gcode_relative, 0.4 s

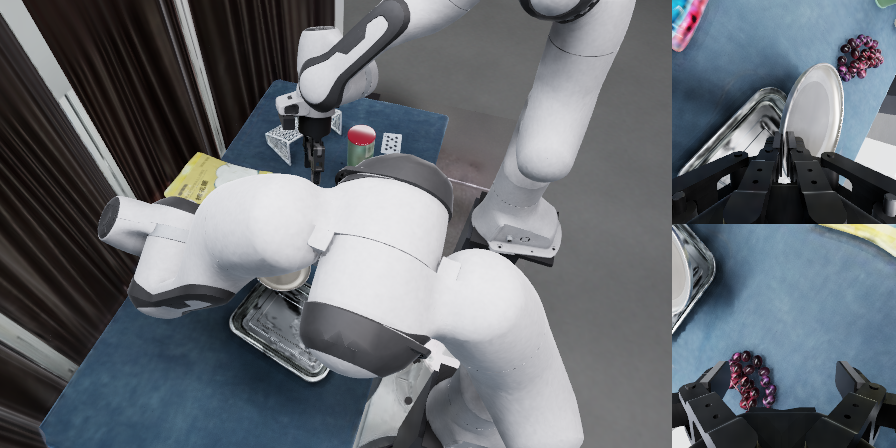R 473 -132 139, -6 38 -93, 52 -78 -35, 85. L 505 148 126, -41 -37 -83, -67 -50 55, 4. Camera 170 524 965, 20 -53 -82, -94 -35 0

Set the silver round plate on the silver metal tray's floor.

T1 G91 G1 X-41.4 Y34.9 Z-18.9 A-6.0 B-1.6 C8.3 S85.0
T2 G91 G1 X-10.8 Y39.3 Z-20.6 A2.2 B-1.3 C-5.1 S0.0
